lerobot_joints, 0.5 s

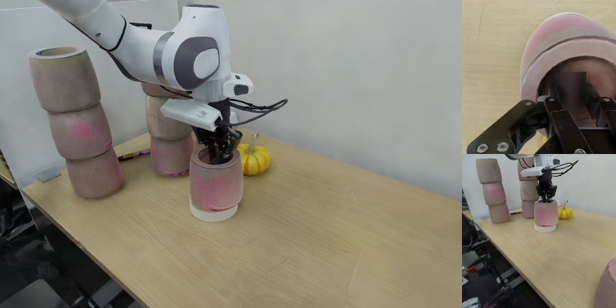R joints 0 6 4 -125 -1 136 3, 567 30 157, 7 -1 -100, -1 100 -1, 31. Camera 76 -368 556, 69 50 -52, 59 -81 0
{"j1.pos": -0.4, "j2.pos": 5.8, "j3.pos": 3.8, "j4.pos": -125.0, "j5.pos": -1.3, "j6.pos": 136.2, "j7.pos": 3.1, "grip.pos": 36}

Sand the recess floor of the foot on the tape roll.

{"j1.pos": 0.2, "j2.pos": 6.2, "j3.pos": 4.4, "j4.pos": -125.7, "j5.pos": -0.5, "j6.pos": 137.3, "j7.pos": 4.3, "grip.pos": 0}
